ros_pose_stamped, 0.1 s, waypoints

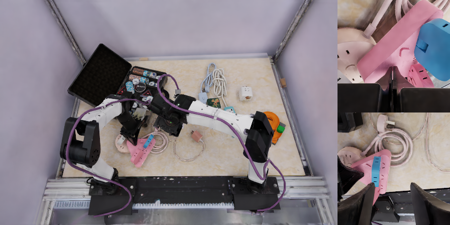R 207 69 167, 34 16 -93, -36 -89 -28, 54. L 190 212 70, -18 -29 -94, -44 -83 34, 0. Camera -173 22 982, 49 3 -87, 0 -100 -4
right_pose: {position: {x: 0.2068, y: 0.0693, z: 0.1673}, orientation: {x: -0.960, y: 0.205, z: -0.154, w: 0.115}}
right_gripper: {position: 0.0538}
left_pose: {position: {x: 0.1901, y: 0.2119, z: 0.0703}, orientation: {x: 0.955, y: -0.242, z: -0.054, w: 0.165}}
left_gripper: {position: 0.0000}

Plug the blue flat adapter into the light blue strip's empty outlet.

right_pose: {position: {x: 0.1919, y: 0.1093, z: 0.1423}, orientation: {x: -0.944, y: 0.257, z: -0.172, w: 0.112}}
right_gripper: {position: 0.0533}
left_pose: {position: {x: 0.1924, y: 0.2122, z: 0.0606}, orientation: {x: 0.953, y: -0.251, z: -0.050, w: 0.164}}
